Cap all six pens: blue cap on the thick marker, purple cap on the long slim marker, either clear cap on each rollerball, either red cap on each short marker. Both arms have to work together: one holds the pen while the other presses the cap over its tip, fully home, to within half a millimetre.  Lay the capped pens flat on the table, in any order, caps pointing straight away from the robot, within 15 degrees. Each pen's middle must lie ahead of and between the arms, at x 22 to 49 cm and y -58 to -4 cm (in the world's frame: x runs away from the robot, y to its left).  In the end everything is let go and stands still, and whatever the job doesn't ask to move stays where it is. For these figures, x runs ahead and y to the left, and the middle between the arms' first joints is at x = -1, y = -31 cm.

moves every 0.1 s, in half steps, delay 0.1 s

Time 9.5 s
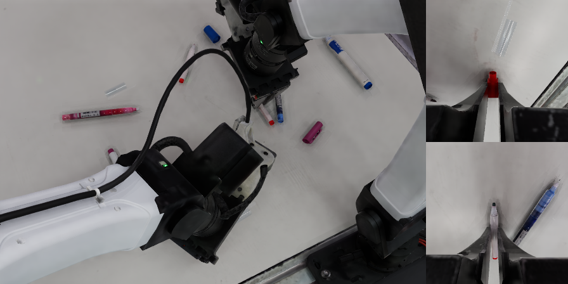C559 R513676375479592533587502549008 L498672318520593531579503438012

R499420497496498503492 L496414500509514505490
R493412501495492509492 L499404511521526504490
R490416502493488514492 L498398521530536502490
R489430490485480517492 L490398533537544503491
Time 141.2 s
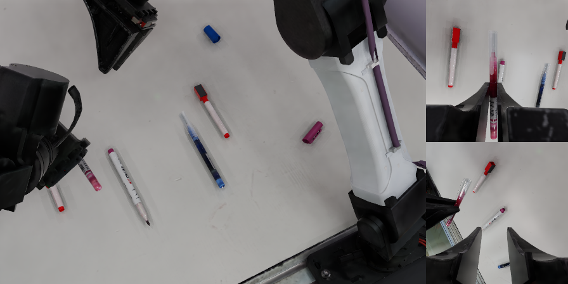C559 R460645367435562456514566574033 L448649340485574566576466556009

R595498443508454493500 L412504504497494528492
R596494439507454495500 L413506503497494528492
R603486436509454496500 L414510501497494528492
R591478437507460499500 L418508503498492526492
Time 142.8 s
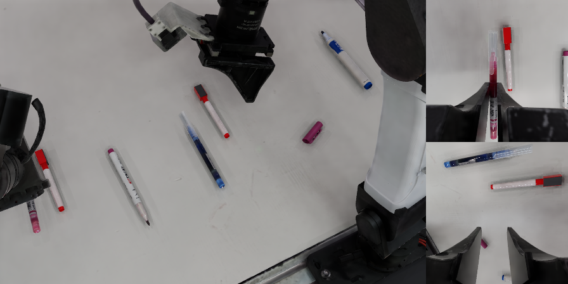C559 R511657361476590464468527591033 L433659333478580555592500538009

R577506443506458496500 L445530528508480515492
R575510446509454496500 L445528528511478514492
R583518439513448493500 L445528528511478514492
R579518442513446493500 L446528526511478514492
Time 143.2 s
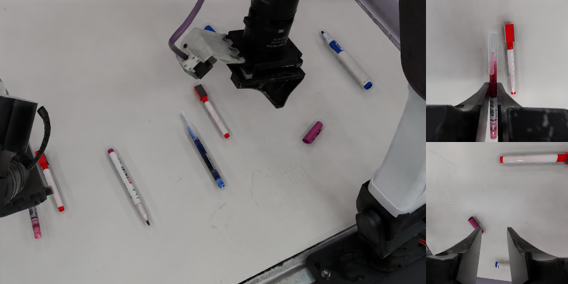C559 R522660360485595473455518588033 L433663332477581554593502537009

R555512450506456496500 L445520528511478513492
R547514452505456496500 L447516529513478514492
R540518453504456493500 L447514529513478514492
R538520448501460494500 L445512528511476513492
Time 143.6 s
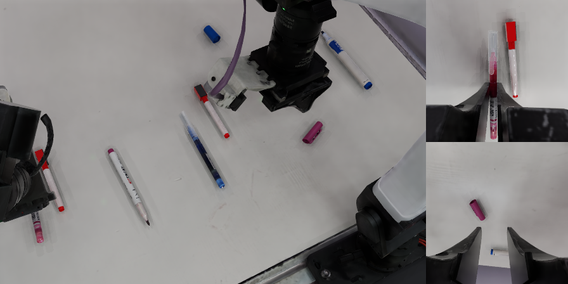C559 R531661360492598484441508580033 L433666332477581554593502536009

R534520448504458493500 L446514526511476514492
R527520448503458495500 L444512525511476514492
R522522448501460494500 L444512525511476514492
R516524447496462494500 L445512523511476514492
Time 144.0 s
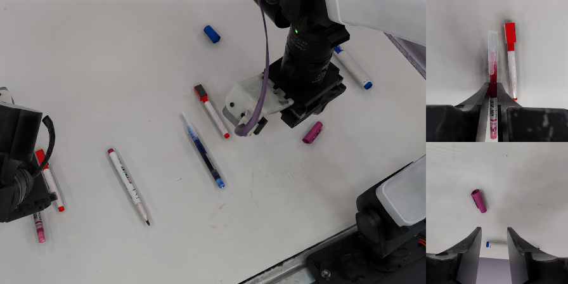C559 R536663360497600494432502573033 L433667333477581555593502536009

R510528449492466494500 L445510523511476514492
R511534447490468493500 L443510523511476514492
R511532447489472495500 L443510523509476514492
R510528446487476495500 L445508523509476514492
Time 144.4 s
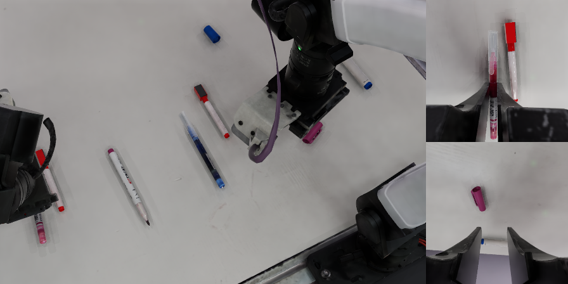C559 R538665361500600501426499567033 L433668333477581555593502536009

R507520447483480498500 L445508523509476514492
R505518446481482497500 L445506523511476514492
R504520444479482498500 L445504523511476514492
R505520442479482498500 L447502520509478514492
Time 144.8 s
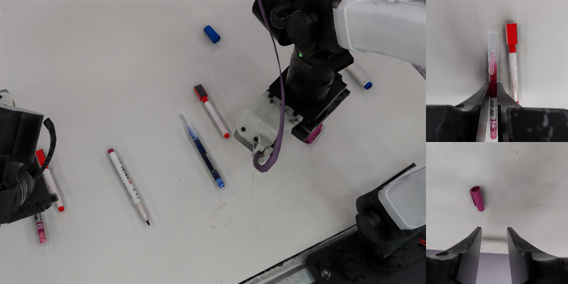C559 R538666361500600504424498564033 L433669334476580555593502537009

R508518446479486498500 L455500513507482513492
R507512456483490498500 L470498507504486509492
R505506469485496499500 L483498502504492506492
R504504479489498499500 L493496501503496504492
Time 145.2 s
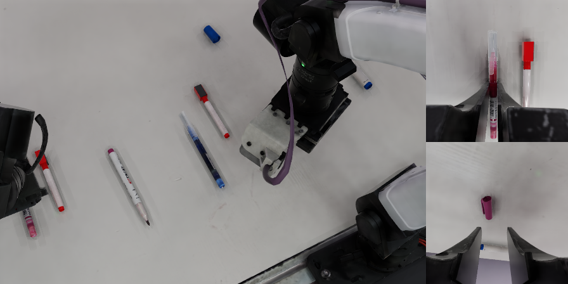C559 R539667357501600499420501559033 L427669335469578555590505544009

R502502488 L497496501
R502502496
hold
hold
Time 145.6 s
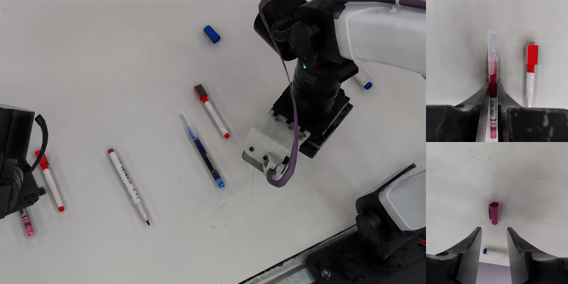C559 R539668354501600494419504558033 L426669335467577555589506545009

hold
hold
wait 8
R502506505 L503496499501500498522
R504514506503502499500 L503492499500500500522
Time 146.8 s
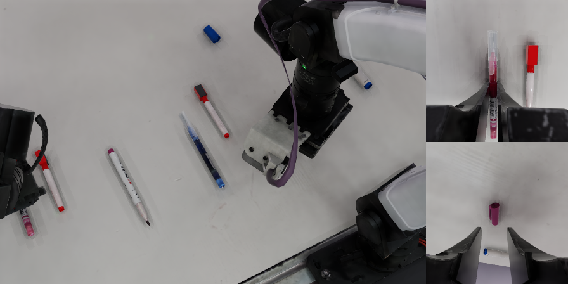C559 R539668354501600494419505558033 L426669335467577555589506545009

R503522508 L503470499500500500520
R504528506 L500446500
R504528506503504499500 L502424501496498495500
R504526506 L507408508493498492500
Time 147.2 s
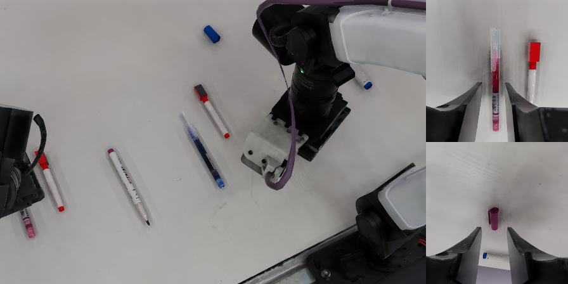C559 R539671354502600494419505558033 L426667335466577554589507545029

R503522508 L535420507480498487500
R504520506 L559444494466496483500
R505514507 L554474483464496486500
R506512505 L566510473462498487500
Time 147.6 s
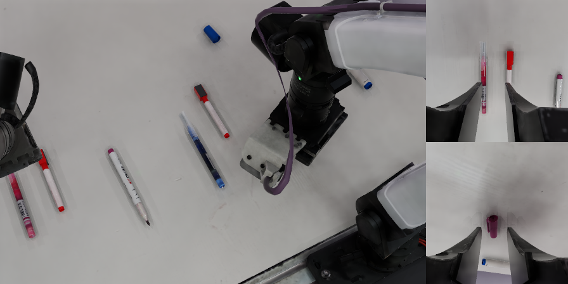C559 R539674354501600494419505558033 L431651340471579553588501547029

R506510505 L573530463460498491500
R505512503 L584526473463496490500
R506512501 L592520487468496488500
R506512501 L591520489471494487500
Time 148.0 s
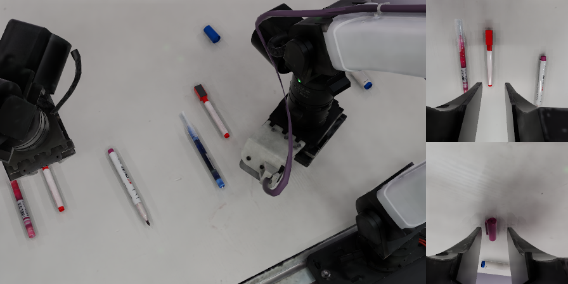C559 R538675355501600495419504559033 L442653339476588541589503546029

R506510501 L584522485470494489500
R506510501 L578526484470494489500
R506508501 L567528483469494491500
R506506501 L554526483471494492500
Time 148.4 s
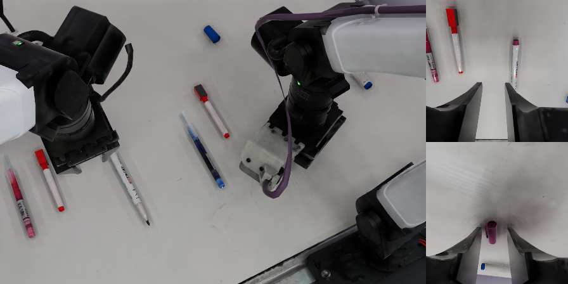C559 R538676355501600495419504559033 L456655340481593532588502547029

R506506501 L542524484474494493500
R506506501 L534522482476496494500
R507506499 L525516482481498497500
R506504501 L518518482483498498500
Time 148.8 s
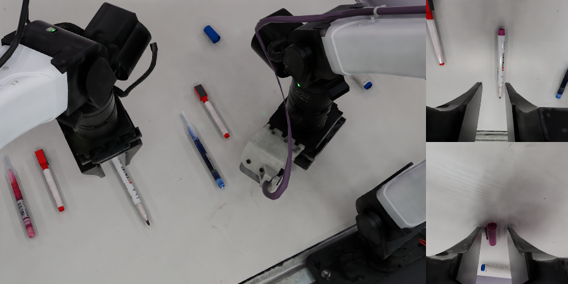C559 R539677355501600495419504559033 L462658341484596524587502548029

R504502502 L513520484483498498500
L511524488484498496500
R501504498 L512526490484500496500
R501504498 L510528489484500496500
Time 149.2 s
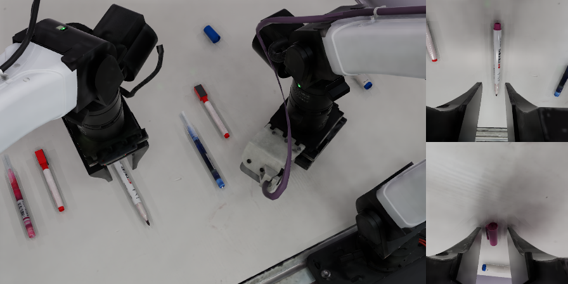C559 R539677355501600496420504560033 L464660340486597520587503549029

R501504498 L511524492486500497500
R501504498 L507516490488500498500
R501504498 L505510491489500499500
R501504498 L502508492491500500500
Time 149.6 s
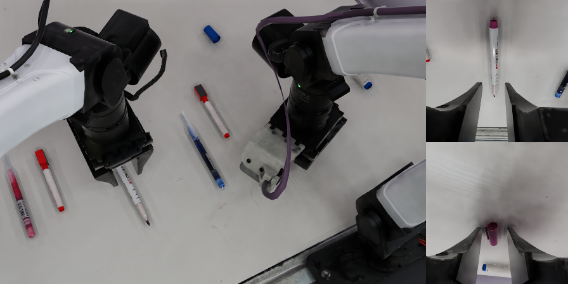C559 R539677355501600496420504560033 L466663339488598516587503548029

R501504498 L502506492490500502500
R501504498 L502506492492500503500
R501504498 L501508494492500503500
R501504498 L497508492495498502500
